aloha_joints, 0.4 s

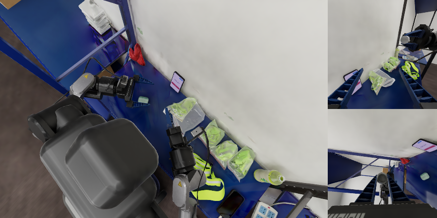R joints 0 -41 23 -141 105 -27 131, 288 42 357, 42 91 0, 16 -7 -99, 29. L joints 26 24 17 -122 -60 -59 -7, 297 178 277, 65 -76 0, -76 -64 6, 101. Camera 144 -105 1104, 18 21 -96, 76 -65 0
[0.462, 0.426, 0.291, -2.135, -1.039, -1.034, -0.116, 1.00, -0.004, -0.708, 0.396, -2.464, 1.828, -0.476, 2.292, 0.28]

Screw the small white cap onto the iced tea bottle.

[0.060, 0.600, 0.164, -1.955, -0.901, -1.282, -0.094, 1.00, -0.004, -0.708, 0.396, -2.464, 1.828, -0.476, 2.292, 0.00]
